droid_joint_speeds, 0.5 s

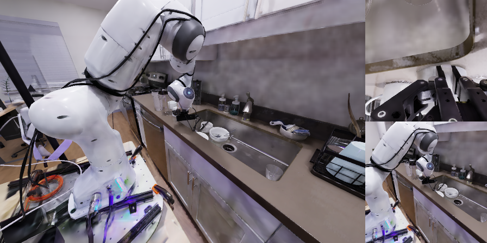R joints -30 43 58 -126 87 178 -143, 524 308 25, 24 68 -70, -93 36 2, 13. Camera 29 -416 412, 53 72 -45, 80 -60 -1

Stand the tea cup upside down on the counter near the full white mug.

[0.01, -0.01, -0.01, 0.00, 0.01, 0.00, 0.00, 0.53]
